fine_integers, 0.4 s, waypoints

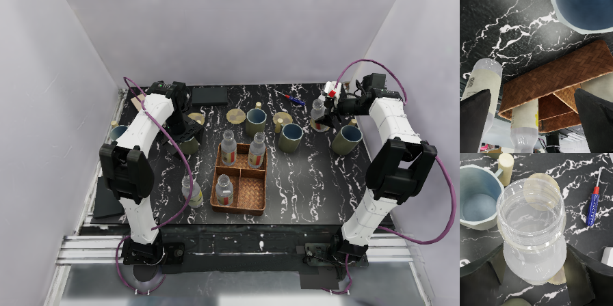R 474 -287 174, 42 73 -54, 90 -32 28, 59. L 332 199 144, -2 0 -100, 76 -65 -2, 90. Camera -98 44 853, 50 1 -86, 1 -100 -1
47369,-28650,17358,-19208,-15953,-12870,5905,33236,19933,14387,-28385,-13151,330,9042

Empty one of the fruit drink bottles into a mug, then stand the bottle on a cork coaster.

47024,-28117,14883,-20320,-18586,-12648,1855,33226,19959,14353,-28328,-13216,295,9076
